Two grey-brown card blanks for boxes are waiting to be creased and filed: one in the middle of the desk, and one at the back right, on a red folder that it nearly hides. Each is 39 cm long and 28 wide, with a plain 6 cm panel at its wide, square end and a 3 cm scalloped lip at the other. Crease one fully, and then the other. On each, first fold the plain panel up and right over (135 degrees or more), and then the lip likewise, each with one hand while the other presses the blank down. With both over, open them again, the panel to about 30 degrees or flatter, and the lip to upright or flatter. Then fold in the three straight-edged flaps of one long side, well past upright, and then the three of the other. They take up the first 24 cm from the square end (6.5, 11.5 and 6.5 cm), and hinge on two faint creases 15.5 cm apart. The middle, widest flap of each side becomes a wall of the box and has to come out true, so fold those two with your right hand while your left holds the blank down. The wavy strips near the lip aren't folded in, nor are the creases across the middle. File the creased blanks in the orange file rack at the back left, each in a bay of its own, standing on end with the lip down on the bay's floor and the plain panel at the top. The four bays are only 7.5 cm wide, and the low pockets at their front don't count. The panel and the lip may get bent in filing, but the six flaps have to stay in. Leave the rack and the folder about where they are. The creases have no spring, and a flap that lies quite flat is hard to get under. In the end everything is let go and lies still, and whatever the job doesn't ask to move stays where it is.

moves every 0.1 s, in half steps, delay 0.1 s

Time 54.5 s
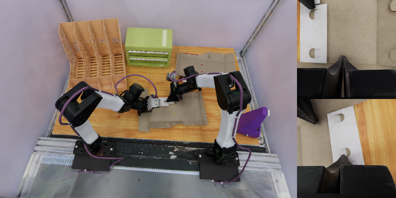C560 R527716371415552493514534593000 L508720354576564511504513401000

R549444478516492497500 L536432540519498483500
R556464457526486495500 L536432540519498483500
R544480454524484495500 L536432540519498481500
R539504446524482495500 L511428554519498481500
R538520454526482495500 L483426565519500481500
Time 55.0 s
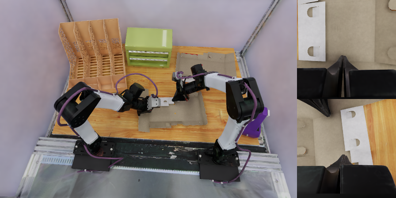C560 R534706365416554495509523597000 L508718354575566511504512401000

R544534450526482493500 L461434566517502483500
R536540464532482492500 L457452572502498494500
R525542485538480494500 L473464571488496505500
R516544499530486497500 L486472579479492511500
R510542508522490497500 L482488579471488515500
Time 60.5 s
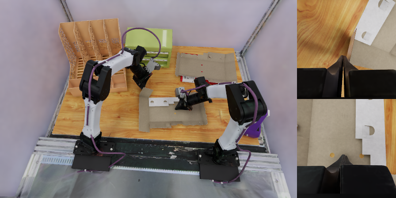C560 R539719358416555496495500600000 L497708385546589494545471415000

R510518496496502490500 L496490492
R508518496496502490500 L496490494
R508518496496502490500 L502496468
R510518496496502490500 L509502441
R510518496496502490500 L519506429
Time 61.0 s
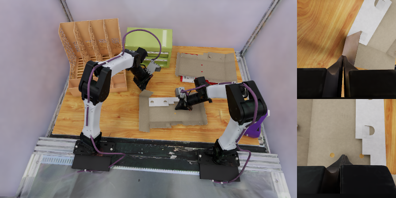C560 R539719358416555496495500600000 L497709380545589493547470417000

R508518496496502490500 L529502439
R508518494496502490500 L528502465508500498500
R510518496496502490500 L521506479506498498500
R510518496496502490500 L512502493506496500500
R508518496496502490500 L506498498506496500500
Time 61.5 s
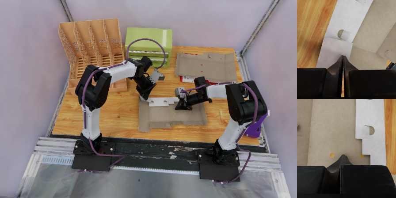C560 R539719358416555496495500600000 L502712369545589492545470416000

R508518496496502490500 L502494500
R510518496496502490500 L500492500
R510518496496502490500 L498466498
R510518496496502490500 L494440498
R508518494496502490500 L494444498
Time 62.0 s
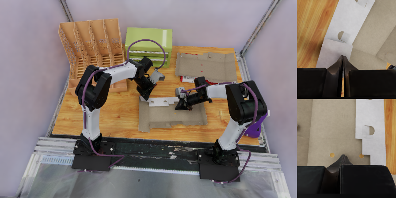C560 R539719358416555496495500600000 L502711369545589494547471417000

R508518496496502490500 L496456498
R508518496496502490500 L498474500
R508518496496502490500 L496486498
R510518496496502490500 L477484477510508504500
R508518496496502490500 L460480458522514503500
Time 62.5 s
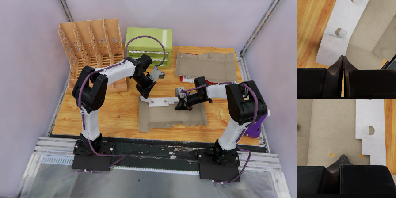C560 R539719358416555496495500600000 L502706369545589495547471416000

R508518496496502490500 L456480450526516503500
R508518496496502490500 L465484438534520500500
R510518496496502490500 L481492441538522500500
R510518496496502490500 L485508443534520502500
R508518496496502490500 L495508440536520502500
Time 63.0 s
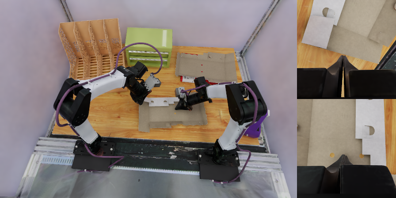C560 R539719358416555496495500600000 L494702355544590503540484410000

R508518496496502490500 L503506444540518502500
R508518496496502490500 L505508448536516502500
R510518496496502490500 L505504444536512500500
R510518496496502490500 L505504448538508500500
R510518496496502490500 L504508450534506500500
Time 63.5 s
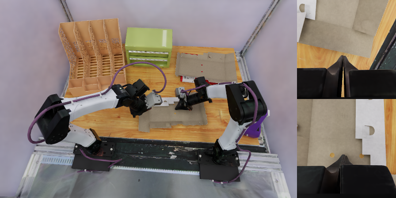C560 R539719358416555496495500600000 L494702340545588515525503403000

R508518496496502490500 L503506444536506500500
R508518496496502490500 L503504446538504500500
R508518496496502490500 L502508450534502500500
R510518496496502490500 L502522454536502500500
R508518496496502490500 L500538466538500500500
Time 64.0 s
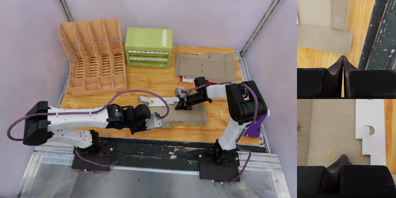C560 R539719358416555496495500600000 L496703323548584525511522403000

R508518496496502490500 L501544472536498500500
R510518496496502490500 L503546488534500498500
R510518496496502490500 L508542510532496494500
R508518496496502490500 L507542518530496495500
R508518494496502490500 L507536518528498495500
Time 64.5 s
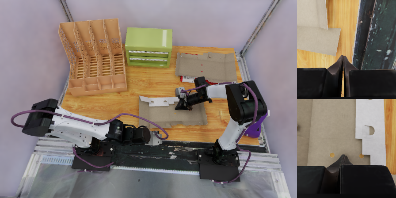C560 R539719358416554496495500600000 L494711316548580536503539408000

R510518496496502490500 L511526515524500493500
R510518496496502490500 L511520515520500493500
R508518496496502490500 L509518514518500493500
R508518496496502490500 L507518512516500495500
R508518496496502490500 L505520512516502497500
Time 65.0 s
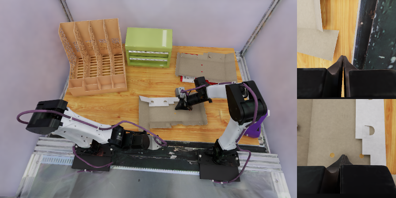C560 R539719358416554496495500600000 L495716317550576542504546411000

R510518496496502490500 L503520512516502499500
R510518496496502490500 L503514512514500499500
R508518496496502490500 L503508512512500501500
R508518496496502490500 L501504512512500499500
R510518496496502490500 L499504512510500502500
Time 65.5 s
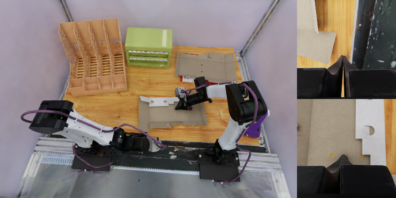C560 R539719358416554496495500600000 L496718317551574543503549413000

R510518496496502490500 L499504512510500502500
R508518496496502490500 L497506512510500502500
R508518496496502490500 L496506510508500502500
R508518496496502490500 L496504508506500502500
R510518496496502490500
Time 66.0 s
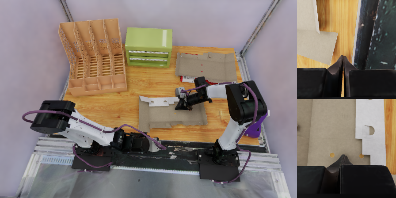C560 R539719358416554496495500600000 L495719318551573546503552414000

R510518496496502490500
R510518496496502490500
R508518496496502490500
R508518496496502490500
R508518496496502490500 L498506502
R510518496496502490500 L496512506
R510518496496502490500 L497512520
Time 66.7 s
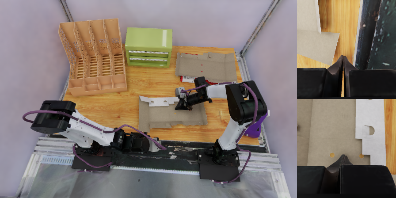C560 R539719358416554496495500600000 L496719319551572547503553415000

R508518496496502490500 L498508532
R508518494496502490500 L514484531
R508518496496502490500 L529464521
R510518496496502490500 L545444524494504496500
R510518496496502490500 L558426535494504494500
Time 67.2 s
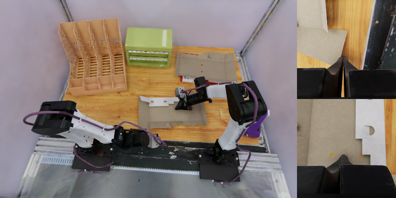C560 R539719358416554496495500600000 L495719324549572549503555416000

R510518496496502490500 L549432558494504496500
R508518496496502490500 L531448571496506500500
R508518496496502490500 L517468559494508502500
R510518496496502490500 L514478531494510502500
R510518496496502490500 L518484505494512500500
